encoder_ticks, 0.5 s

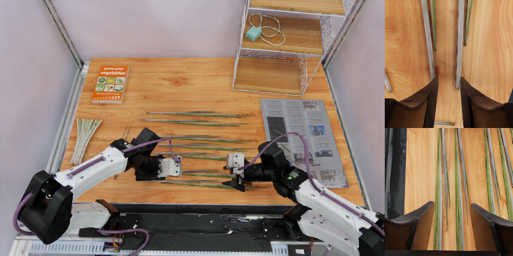R joints 36 52 18 -3 -41 -34, 155 -83 88, 13 89 -44, 99 -7 14, 46. L joints -33 72 38 -44 12 57, 174 182 35, 7 -29 -95, -100 3 -8, 23. Camera -168 8 960, 50 2 -86, 2 -100 -2
2455,2639,2257,2009,1585,1663,46,1668,2867,2480,1552,2180,2701,23

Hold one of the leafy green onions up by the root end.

2468,2635,2237,2035,1585,1685,46,1668,2867,2480,1552,2180,2701,24
